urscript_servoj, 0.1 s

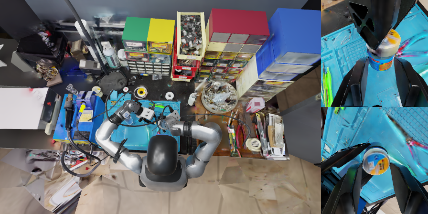R joints -149 -48 101 -28 -109 -40 -30, 224 38 123, 29 34 -89, -74 -51 -44, 32. L joints -106 76 -93 -3 -59 -2 -69, 240 60 92, -24 -70 -67, -91 41 -11, 30. Camera -30 11 1007, 36 2 -93, 5 -100 0
servoj([-2.6019, -0.8344, 1.7648, -0.4888, -1.9055, -0.6970, -0.5180]) # right
rq_move(154) # right
servoj([-1.8470, 1.3275, -1.6191, -0.0449, -1.0384, -0.0347, -1.2098]) # left
rq_move(163) # left

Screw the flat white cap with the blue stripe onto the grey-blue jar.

servoj([-2.5886, -0.8043, 1.7935, -0.4646, -1.8321, -0.6949, -0.4495]) # right
rq_move(172) # right
servoj([-1.8463, 1.3281, -1.6194, -0.0469, -1.0385, -0.0346, -1.2095]) # left
rq_move(209) # left
